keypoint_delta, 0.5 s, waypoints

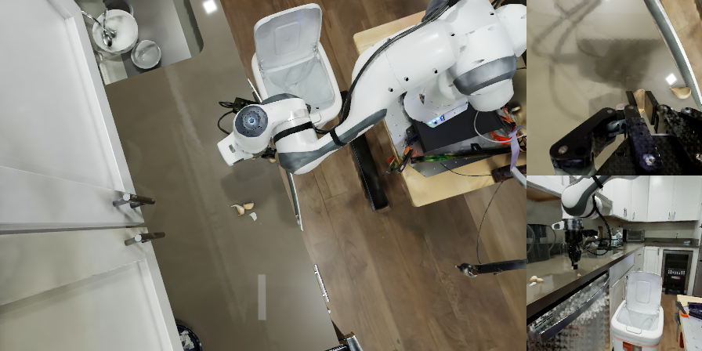R -27 1112 202, -1 100 -1, 96 1 -26, 17. Camera 1149, 0 99 12, 100 0 0

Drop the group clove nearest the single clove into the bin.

R580449636521500503483500501
